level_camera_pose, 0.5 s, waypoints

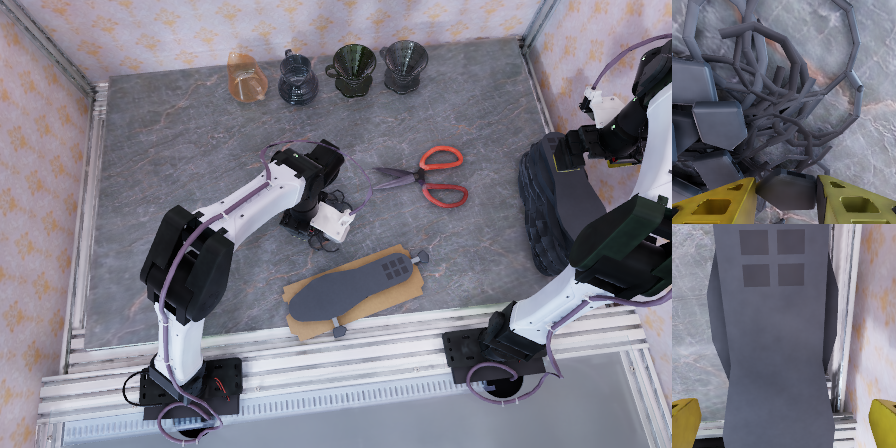R 456 678 350, 4 100 1, 100 -4 6, 80. L -78 843 293, -2 100 -3, -39 -3 -92, 27. Camera 878, -2 94 33, 100 2 0
R614669337504600501600496506080 L481711323498600497461497408027

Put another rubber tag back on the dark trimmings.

R614669337504600501600496506081 L482712324499600499463499407039
